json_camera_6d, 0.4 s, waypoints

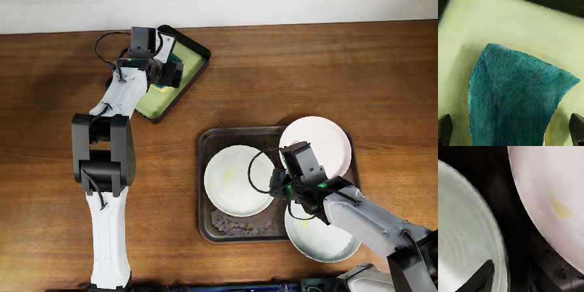R 147 89 902, -23 -1 97, 96 18 23, 26. L -152 -214 1022, 16 -21 96, 96 25 -10, 86. Camera 898, 0 -36 -93
{"right": {"position": [0.147, 0.089, 0.902], "rotation": [0.177, -0.984, 0.033, 0.957, 0.180, 0.226], "gripper": 0.026}, "left": {"position": [-0.152, -0.214, 1.022], "rotation": [0.222, -0.944, -0.246, 0.962, 0.253, -0.103], "gripper": 0.086}}

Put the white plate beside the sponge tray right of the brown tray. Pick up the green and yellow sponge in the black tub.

{"right": {"position": [0.146, 0.088, 0.902], "rotation": [0.177, -0.984, 0.032, 0.957, 0.179, 0.226], "gripper": 0.000}, "left": {"position": [-0.152, -0.213, 1.023], "rotation": [0.221, -0.945, -0.243, 0.962, 0.252, -0.106], "gripper": 0.030}}
